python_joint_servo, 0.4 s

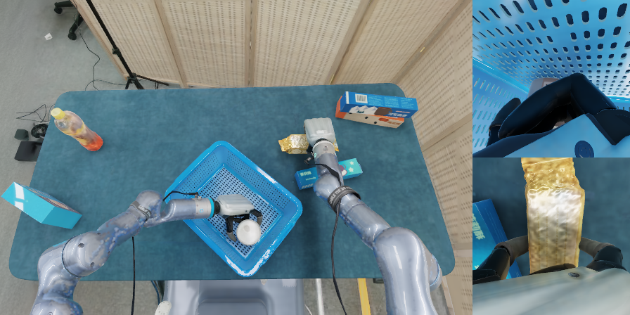R joints 68 -95 16 -42 0 26 -59, 614 -243 69, 0 0 -100, 100 3 0, 43, tips 11 98 117, 2 133 142, -6 84 87, -22 83 79, -40 84 73. L joints -74 -106 5 -39 127 47 -89, 327 -39 35, -71 -31 -63, 50 -85 -14, 74, tips -7 79 132, 3 145 139, 14 80 94, 26 83 71, 44 81 67. Camera 229 -31 846, 39 3 -92, 3 -100 -3
right.servo_j([1.191, -1.653, 0.272, -0.728, -0.008, 0.456, -1.033])
right.gripper.move(0.043)
right.move_thumb(0.011, 0.098, 0.117)
right.move_index(0.002, 0.133, 0.142)
right.move_middle(-0.006, 0.084, 0.087)
right.move_ring(-0.022, 0.083, 0.079)
right.move_little(-0.040, 0.084, 0.073)
left.servo_j([-1.286, -1.853, 0.090, -0.675, 2.219, 0.828, -1.547])
left.gripper.move(0.074)
left.move_thumb(-0.007, 0.079, 0.132)
left.move_index(0.003, 0.145, 0.139)
left.move_middle(0.014, 0.080, 0.094)
left.move_ring(0.026, 0.083, 0.071)
left.move_little(0.044, 0.081, 0.067)

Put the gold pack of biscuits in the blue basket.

right.servo_j([1.245, -1.445, 0.237, -0.987, 0.165, 0.534, -1.113])
right.gripper.move(0.000)
left.servo_j([-1.294, -1.833, 0.096, -0.681, 2.223, 0.838, -1.564])
left.gripper.move(0.081)
left.move_thumb(-0.007, 0.080, 0.132)
